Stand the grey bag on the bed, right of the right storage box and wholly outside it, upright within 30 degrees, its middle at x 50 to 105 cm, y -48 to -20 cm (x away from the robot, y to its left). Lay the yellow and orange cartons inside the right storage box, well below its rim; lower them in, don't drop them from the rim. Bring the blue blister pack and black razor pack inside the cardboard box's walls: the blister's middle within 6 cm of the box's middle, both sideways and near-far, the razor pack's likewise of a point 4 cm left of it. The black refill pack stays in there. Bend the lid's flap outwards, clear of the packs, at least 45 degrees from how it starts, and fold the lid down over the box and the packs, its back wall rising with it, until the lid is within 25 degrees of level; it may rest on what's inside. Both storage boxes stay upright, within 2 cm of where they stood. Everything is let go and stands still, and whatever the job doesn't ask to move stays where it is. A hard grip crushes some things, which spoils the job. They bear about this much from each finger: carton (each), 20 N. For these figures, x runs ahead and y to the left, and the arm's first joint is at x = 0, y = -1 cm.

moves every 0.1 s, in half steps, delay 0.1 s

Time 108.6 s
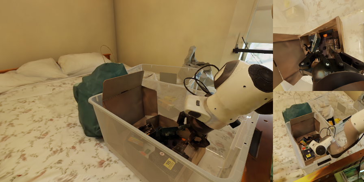C525 R546598353477587544541550424041e642461354

R503492499
R502492501
R502494501
hold
hold
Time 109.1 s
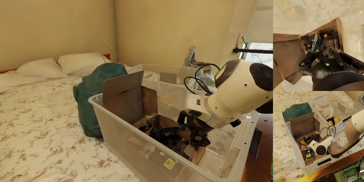C525 R546597353476586544541550424041e643460353

hold
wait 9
R491478495484504492508
R484452492471506485508
R458442497469492486513
R434438512474476495507
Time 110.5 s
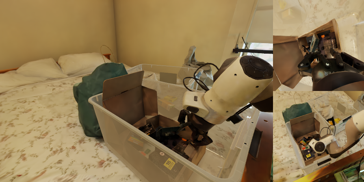C525 R547595351482591537542541419050e644460353

R416458525480462501513
R412480531484454503508
R407494534486448503514
R401502532486446503508
R396508528485444505513
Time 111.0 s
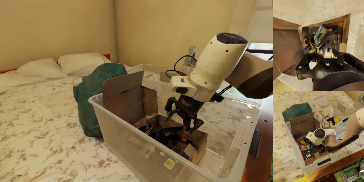C525 R534587356475595520562532429072e645460356

R392510526483444505507
R393516524483444505513
R393520524483444506507
R400528523483448506507
R405534520483450506500
